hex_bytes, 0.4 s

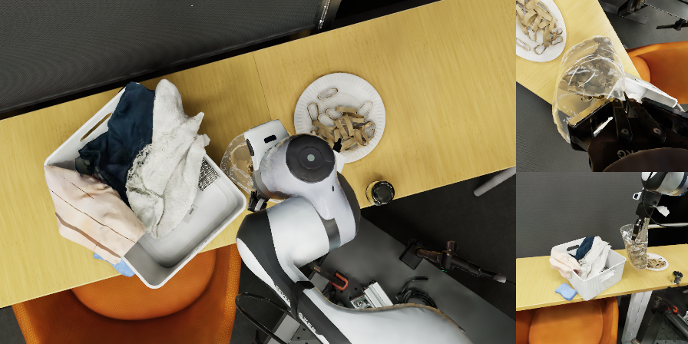R -7 1040 42, -21 98 -7, -35 -14 -93, 9. Camera 1315, -1 100 6, 100 1 0

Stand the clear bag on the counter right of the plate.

8087F77F8800800800FFF
